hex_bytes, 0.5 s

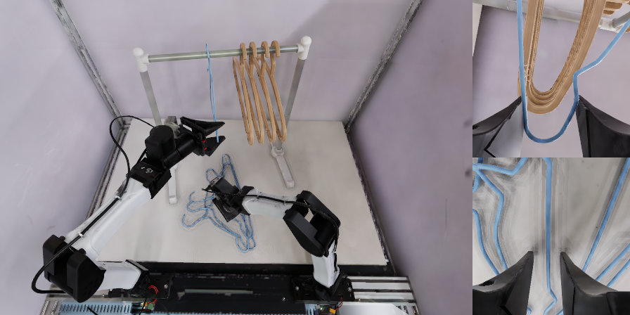R -17 940 381, -28 91 32, 75 0 66, 28. L -43 566 488, 64 11 76, -4 -98 17, 49. Camera 958, 1 82 57, 100 -1 0

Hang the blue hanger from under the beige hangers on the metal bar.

7FE8077FF800800800ACC7FF7DB808800800800E9A
